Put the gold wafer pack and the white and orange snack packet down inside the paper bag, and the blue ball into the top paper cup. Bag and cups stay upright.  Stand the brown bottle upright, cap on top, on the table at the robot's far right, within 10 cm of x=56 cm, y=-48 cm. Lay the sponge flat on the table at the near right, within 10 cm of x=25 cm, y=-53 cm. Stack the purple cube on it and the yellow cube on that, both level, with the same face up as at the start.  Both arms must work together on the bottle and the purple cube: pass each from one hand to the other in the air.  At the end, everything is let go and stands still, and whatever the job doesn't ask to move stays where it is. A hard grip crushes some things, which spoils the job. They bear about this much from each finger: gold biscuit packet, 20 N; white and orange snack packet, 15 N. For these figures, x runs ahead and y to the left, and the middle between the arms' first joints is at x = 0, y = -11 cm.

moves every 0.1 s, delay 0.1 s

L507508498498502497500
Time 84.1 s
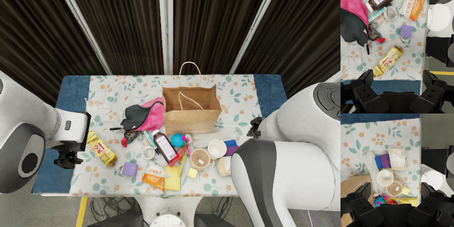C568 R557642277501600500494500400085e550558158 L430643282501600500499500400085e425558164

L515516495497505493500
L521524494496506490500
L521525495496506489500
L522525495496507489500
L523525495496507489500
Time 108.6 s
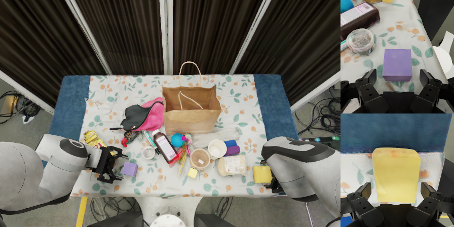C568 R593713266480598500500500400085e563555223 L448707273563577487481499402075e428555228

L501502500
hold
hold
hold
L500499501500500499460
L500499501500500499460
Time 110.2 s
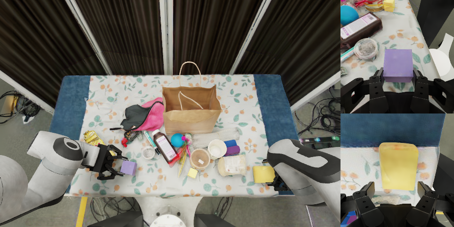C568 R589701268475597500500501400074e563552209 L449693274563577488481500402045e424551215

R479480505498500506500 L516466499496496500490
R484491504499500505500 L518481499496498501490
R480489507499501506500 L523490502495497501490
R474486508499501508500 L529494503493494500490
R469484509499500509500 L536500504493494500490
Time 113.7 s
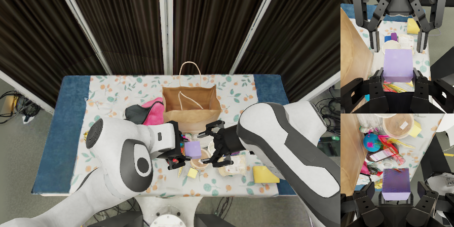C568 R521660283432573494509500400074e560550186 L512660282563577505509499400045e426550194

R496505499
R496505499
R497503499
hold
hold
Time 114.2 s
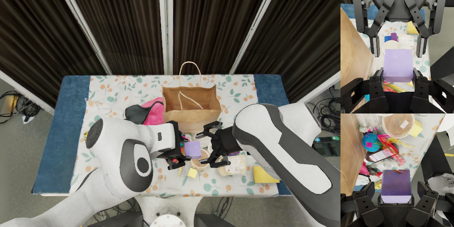C568 R520662283432573494509500400074e560550187 L512660282563577505509499400045e426550194

hold
R500500500500500500460
R500500500500500500460
R500500500500500500460
R500500500500500500464
R500500500500500500473
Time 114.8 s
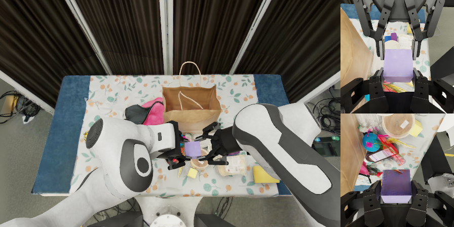C568 R520662283432573494509500400049e560550187 L512660282563577505509499400045e426550194

R500500500500500500480
R500500500500500500480
R500500500500500500480 L501500500500500500529
L501500500500500500529
L501500500500500500529
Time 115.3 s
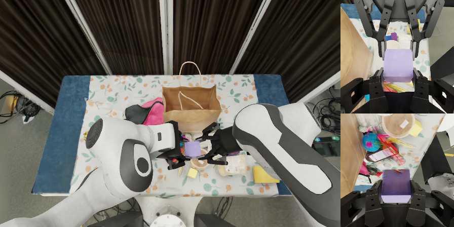C568 R520662283432573494509500400045e560550187 L512660282563577505509499400049e426550194

L499500501500499500521
L499500501500499500513
hold
hold
hold
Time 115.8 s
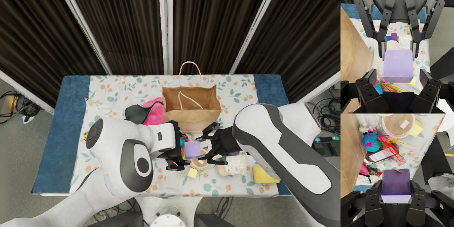C568 R520662283432573494509500400045e560550186 L512660282563577505509499400074e425550194

R510496499 L491492499500499500506
R520493499 L483484499500499500506
R531497497499501500490 L480494497495493503500
R533505495498501500490 L483510497490486505500
R532513493498501500490 L491526498490484507500
R532514494498501501490 L495526501491484506500
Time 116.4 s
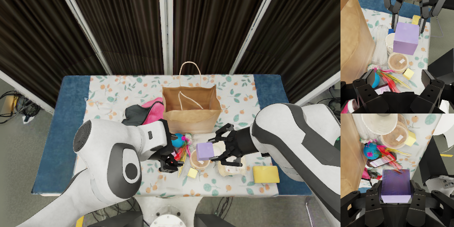C568 R532662281432573493507498400045e561551186 L504660282559580507524491403080e423551189

R532513494 L497528501491484505500
R532512494498501501490 L497529501491484505500
R531512495 L498527501492484505500
R531512494499500501490 L499524501492483505500
R532512494499501500490 L499521502492483504500
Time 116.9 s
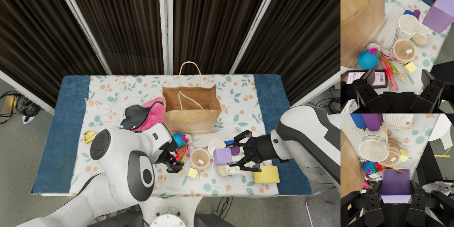C568 R548669278431572493505495400045e562550192 L502674281549587510553480418080e430550196

R532512494 L499520502492484505500
R532511494499500500490 L499517503492484505500
R532510494 L499515502492483505500
R534510494500501501490 L499514502492483505500
R533509494 L498513502493483505500
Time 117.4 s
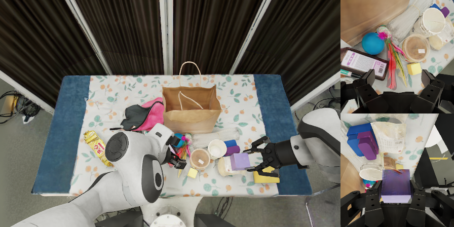C568 R567676274431572493503494400045e564551202 L501684282537592510580474445080e436550204

R533509493 L499511504493483505500
R532509494501500500490 L499511503493483505500
R533509495 L499510503493483505500
R533508494501501499490 L499509503494483505500
R532507494502500499490 L499507503494483505500
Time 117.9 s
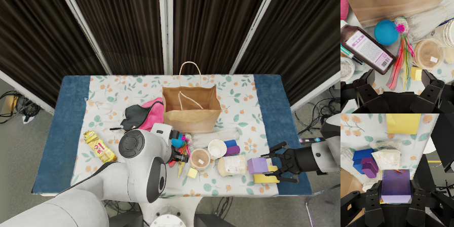C568 R582680271431572495501495400045e566552210 L499689283527596508593475474080e439551209

R530507494 L499507503494483505500
R526507494501500500490 L499507503494483506500
R524507496 L499506503494482506500
R518505498502501500490 L499506503495482506500
R516505498 L499507503495483505500
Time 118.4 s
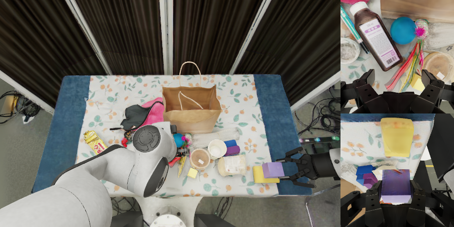C568 R596684268432573497501497400045e569555218 L499692284516599505598483509080e440552214

R514505497 L499508503496482506500
R512505499 L499508503496482506500
R509504501 L499508503497483506500
R508504500501500501490 L498510503497484506500
R508505499 L499510503498487505500
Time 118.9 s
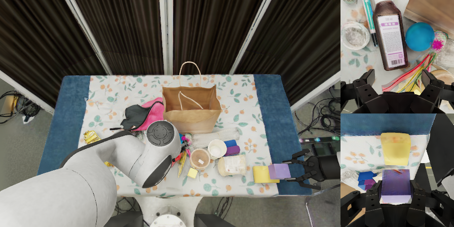C568 R603687266432573498501498400045e572557224 L497696285504600501589495545080e442553220

R508505499 L500510503498490504500
R504503500 L500505502499495502500
R502503501501500500490 L499505501500497502500
R503504501 L500506501
R503506500 L500507501500498501500
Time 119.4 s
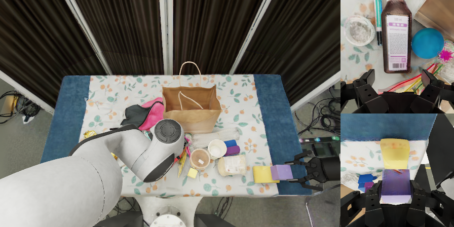C568 R605688266432573499500499400045e573558226 L497699285500600500584500554080e443555224

R502507500 L501508502
R500507502 L500507502
R500506502 L500507500
R501504501 L500504500
R501501501 L500502501
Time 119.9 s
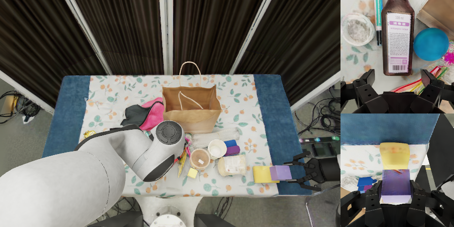C568 R606691266432573499500499400045e573560228 L497702285500600500584500555080e444556227

hold
hold
hold
hold
hold
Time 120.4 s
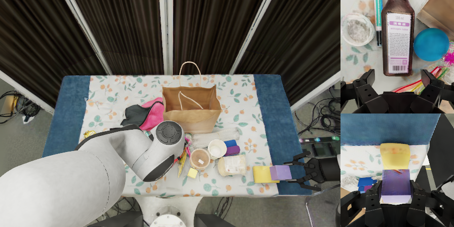C568 R606691266432573499500499400045e574560228 L497702285500600500584500555080e444556227

hold
hold
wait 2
R500504500 L500506500
R500508500 L500511501
R501510500 L501514501
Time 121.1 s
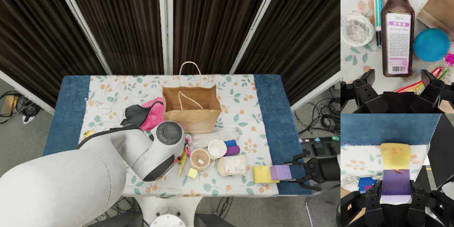C568 R606692266432573500500500400045e574560229 L497704285500600500584500555080e444556228

R502510501 L501511501
R501508502 L500508500
R501507501 L500507500
R501508500 L500508500
R501508500 L500508501
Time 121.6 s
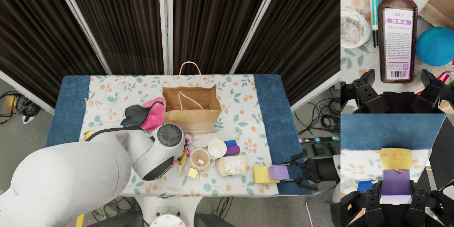C568 R606696266432573499500499400045e575562232 L497709285500600500584500555080e446559233

R501508500 L500507501
R501508500 L500507501
R501505500 L501504500
R501505500 L501504500
R501506500 L500505500
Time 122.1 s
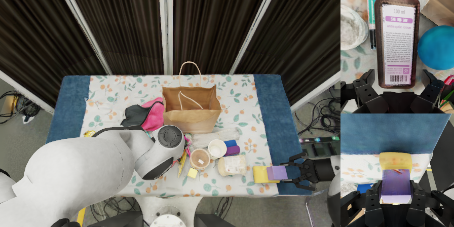C568 R606699266432573499500500400045e576563234 L497713286500600500584500555080e447561236

R501506500 L499505500
R501504500 L500503500
hold
hold
hold
